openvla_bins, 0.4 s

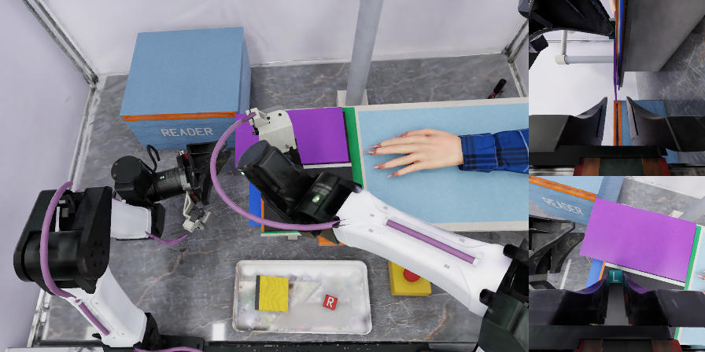R 24 -7 744, -16 -41 90, 96 -29 3, 24. L -85 -49 801, 96 -28 3, 10 43 90, 36. Camera 835, -10 -44 -89

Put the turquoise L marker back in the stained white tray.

128 128 88 126 130 129 40 128 128 128 128 128 128 112
